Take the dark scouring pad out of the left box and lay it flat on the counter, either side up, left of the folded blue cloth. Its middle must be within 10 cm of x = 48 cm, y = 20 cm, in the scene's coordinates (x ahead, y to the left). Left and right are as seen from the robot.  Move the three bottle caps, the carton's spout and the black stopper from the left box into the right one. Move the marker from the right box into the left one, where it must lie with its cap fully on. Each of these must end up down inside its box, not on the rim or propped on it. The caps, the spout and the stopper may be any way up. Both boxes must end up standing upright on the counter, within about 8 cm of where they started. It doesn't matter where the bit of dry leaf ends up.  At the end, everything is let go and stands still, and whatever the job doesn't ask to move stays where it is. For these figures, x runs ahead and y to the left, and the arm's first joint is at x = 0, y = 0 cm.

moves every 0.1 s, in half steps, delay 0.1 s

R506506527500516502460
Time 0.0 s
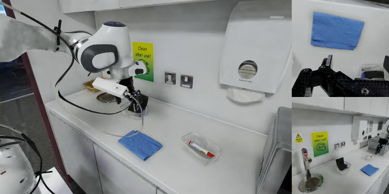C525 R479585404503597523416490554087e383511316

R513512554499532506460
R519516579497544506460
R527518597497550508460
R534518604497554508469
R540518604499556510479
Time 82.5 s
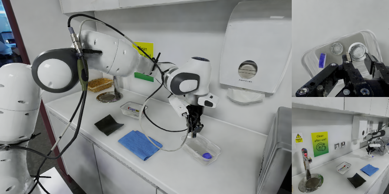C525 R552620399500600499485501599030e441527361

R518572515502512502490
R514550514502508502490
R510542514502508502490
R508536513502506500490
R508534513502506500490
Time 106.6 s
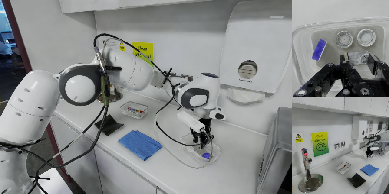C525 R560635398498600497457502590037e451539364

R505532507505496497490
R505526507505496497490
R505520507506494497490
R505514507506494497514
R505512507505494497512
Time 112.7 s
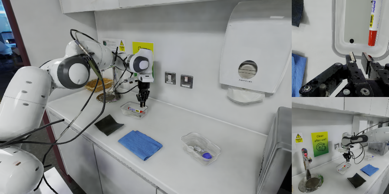C525 R494622476491599488550515585019e427539390

R488496500494508501500
R490496497494506501500
R493496495494506501500
R491496495494506501500
R491496495494506501500
R493496495494506501500
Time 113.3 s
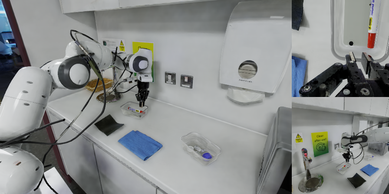C525 R493622477490599487552516584019e427540391

R496498497
hold
hold
hold
hold
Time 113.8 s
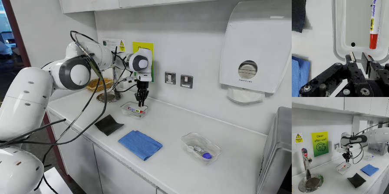C525 R492622477489598485554518582019e427541391

hold
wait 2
R492522499
R484546500
R484544500
R486554500
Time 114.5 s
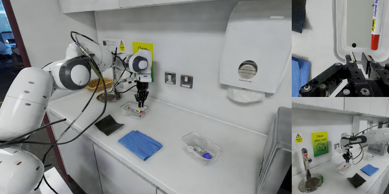C525 R492623476489598484554519582019e427541392

R490554499
R494552497
R496540497
R496534497
R496530499506500499500
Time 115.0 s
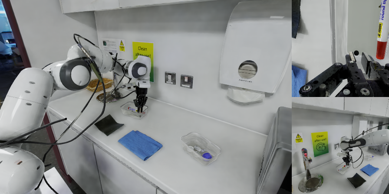C525 R490632476489598483554521582019e426542393

R496528499506500499500
R496528499
R496528499
R496526499
R496526501
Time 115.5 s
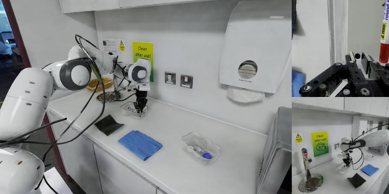C525 R489636475489598483554520581019e426542393

R496522501
R496516501
R497512504
R497510504
R497508504
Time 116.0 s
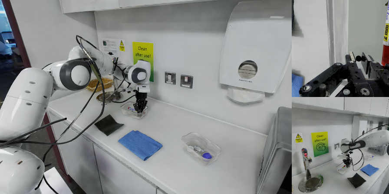C525 R489639475489598483554520581019e426542393

R497508504
R496506501
R494502499
R494500499
R494500497
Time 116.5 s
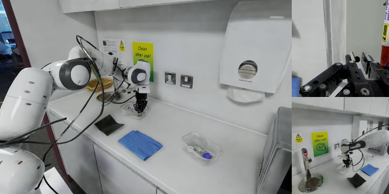C525 R489640475490598485555518582019e425542393

R494500497
R496500497
hold
hold
R500500498500500500481
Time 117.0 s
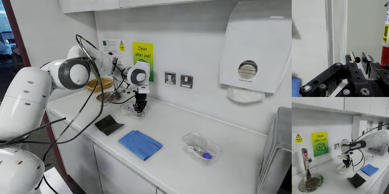C525 R489640475490598486554518582019e425541392

R500500498500500500481
R500500498498500500484
R502498498500500500492
R502498498500500500492
R502498498500500500492
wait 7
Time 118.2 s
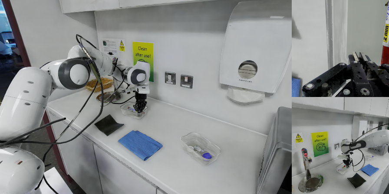C525 R489640475489598486554518582009e425541392

hold
R500464500
R500428500
R503396496498492500492
R505376493498484500492
R521388477496470497492
R538406461494460497492
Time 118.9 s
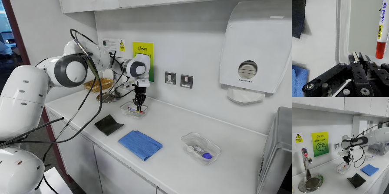C525 R488627475489599487550516585009e424537389

R554438443494454497492
R564462434494452497492
R569480427494454497492
R565492422494456497492
R563496422494458497492
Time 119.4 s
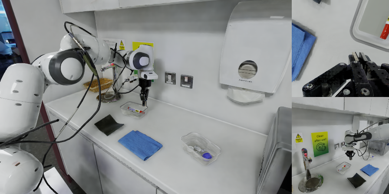C525 R498616466494599485524516596008e425533384

R565496424497460495492
R565498426497460495492
R567498426499460496492
R567496426499460494492
R569496427499460494492
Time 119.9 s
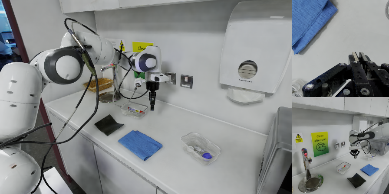C525 R510616452497598483499517599008e428530379

R569496427499460494492
R569496427499460494492
R569496427499460494492
R569496427497460494492
R571494427497460494492
